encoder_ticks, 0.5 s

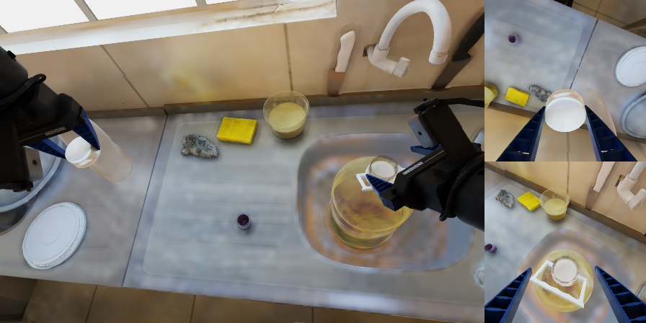R joints -63 -89 31 -138 101 -62 131, 396 -128 228, 59 41 -69, 57 -82 1, 88. L joints 18 151 18 -60 149 98 -103, 371 395 340, 0 0 -100, -35 94 0, 52. Camera 150 1 706, 46 24 -86, 11 -97 -21
1327,1037,2398,476,3200,1341,3537,88,2258,3770,2251,1361,3741,3163,874,52

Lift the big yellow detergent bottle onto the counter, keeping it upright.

1335,1074,2429,490,3248,1340,3541,60,2258,3770,2251,1361,3741,3163,874,11
